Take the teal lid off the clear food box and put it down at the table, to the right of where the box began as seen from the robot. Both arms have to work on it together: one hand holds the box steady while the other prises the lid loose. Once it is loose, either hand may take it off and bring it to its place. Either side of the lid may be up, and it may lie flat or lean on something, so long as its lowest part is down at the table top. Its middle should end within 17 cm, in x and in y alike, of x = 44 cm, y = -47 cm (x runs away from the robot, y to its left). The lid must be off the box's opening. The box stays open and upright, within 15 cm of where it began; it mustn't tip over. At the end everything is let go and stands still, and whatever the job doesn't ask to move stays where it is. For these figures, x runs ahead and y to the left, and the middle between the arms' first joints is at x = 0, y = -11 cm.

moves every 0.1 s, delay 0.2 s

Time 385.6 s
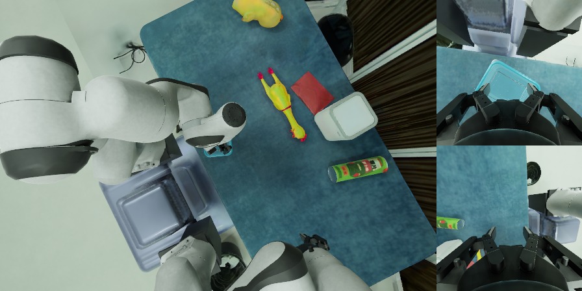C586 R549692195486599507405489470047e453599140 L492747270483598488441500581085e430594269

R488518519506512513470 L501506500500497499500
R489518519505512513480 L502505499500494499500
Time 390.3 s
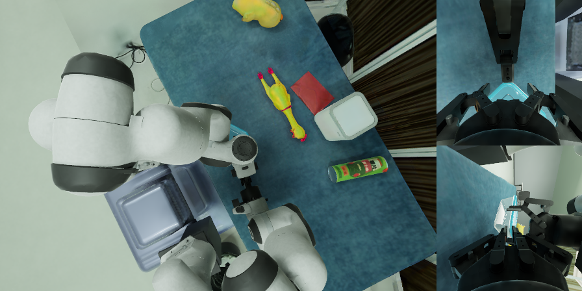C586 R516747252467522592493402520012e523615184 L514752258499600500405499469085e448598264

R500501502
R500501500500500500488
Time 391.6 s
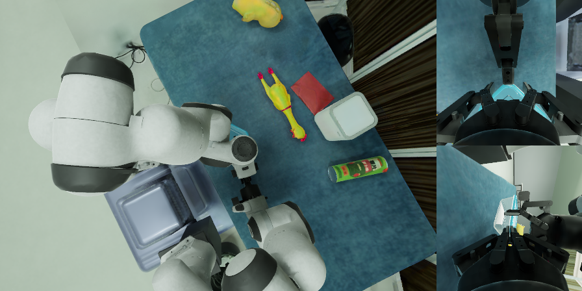C586 R516748253467522592493402520003e523615185 L514752258500600500405500469065e448598264

R500490497494500498497 L498501502
R500489497495501498497 L498501502
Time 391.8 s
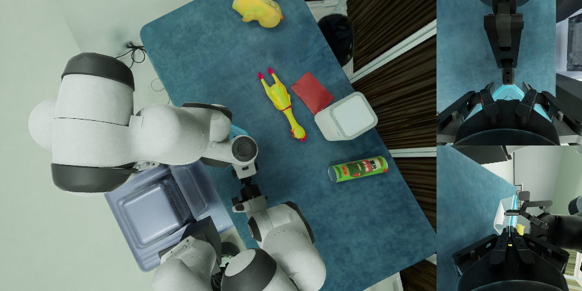C586 R516747253467523591492403522003e521613184 L514752258500600500405500469065e448597264

R500491497496501498497 L498502502
R501492497495501499497 L498501502
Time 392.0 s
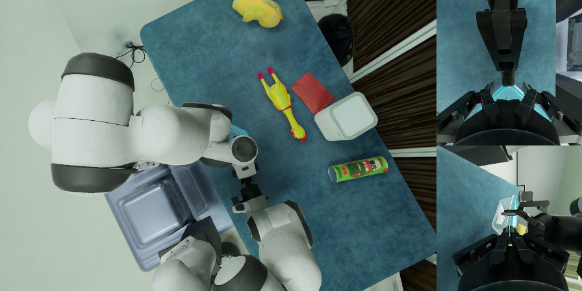C586 R516744253467528590491404526003e517610182 L514752258500600500405500469065e448597264

R501492498494500499497 L499501502
R501492498495500498497 L499501502
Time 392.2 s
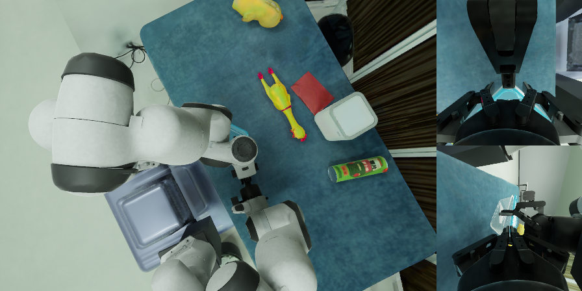C586 R516743253468531589490405530003e512607180 L514752258500600500405500469065e448598264

R501495497497501499497 L499501503
R500498500500501500497 L499501502
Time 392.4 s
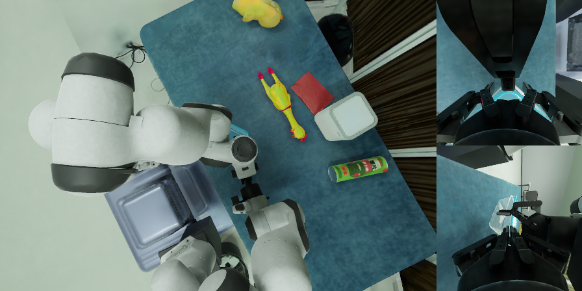C586 R516741253468534588489406532003e509605179 L514752258500600500405500469065e448598264

R499500503 L499501502
R499500505505500501497 L499501502
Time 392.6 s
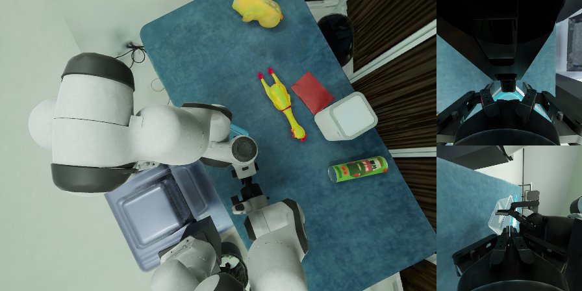C586 R516741253468534588489406533003e509604179 L514752258500600500405500469065e448598264

R499500505508500502497
R500500503506500502497
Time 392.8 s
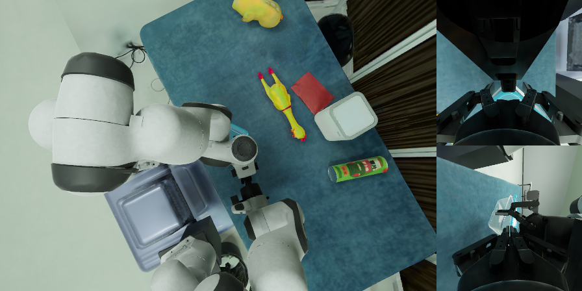C586 R515741254468533589489405531003e511606180 L514752259499600500405499469065e448598264

L502500497
R500496501 L501500498
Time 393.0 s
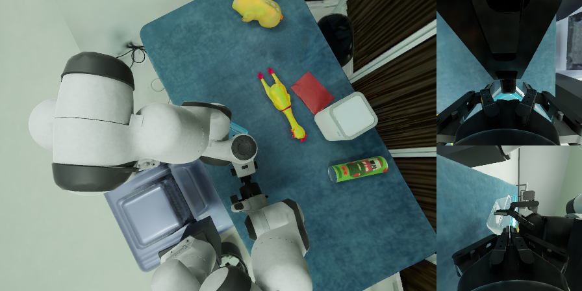C586 R515742255468527591491404526003e513607181 L513752259499600500405499469065e448598264

R499497501
hold
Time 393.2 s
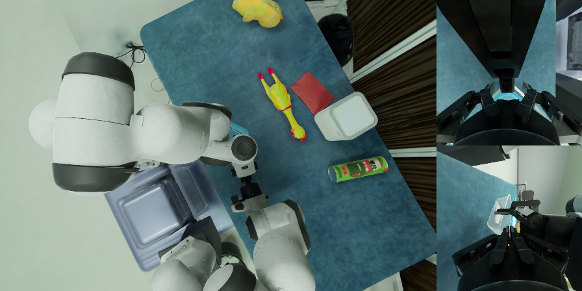C586 R516741255468527591491404526003e514608181 L514752258499600500405500469065e448598264

hold
hold
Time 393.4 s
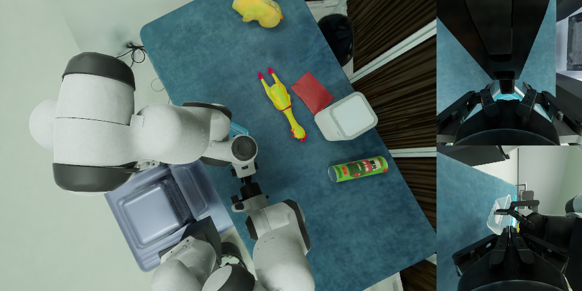C586 R515741255468527591491404526003e513607181 L514752258499600500405500469065e448598264

hold
hold
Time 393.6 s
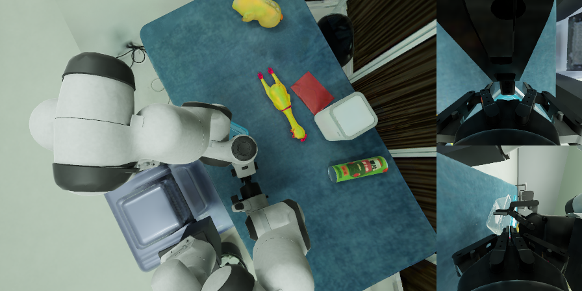C586 R515741255467527591491404526003e513607181 L514752258499600500405500469065e448598264

hold
L500490500500500500520
L500481500500500500520
